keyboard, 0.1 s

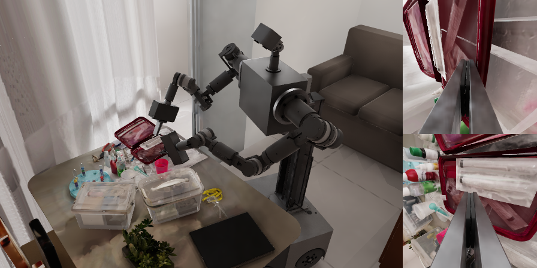R -233 1004 1484, -37 85 -38, 59 53 60, 0. L -195 1068 1402, -57 60 56, 43 80 -42, 0. Camera 1120, 0 56 83, 100 0 0

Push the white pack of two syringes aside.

-
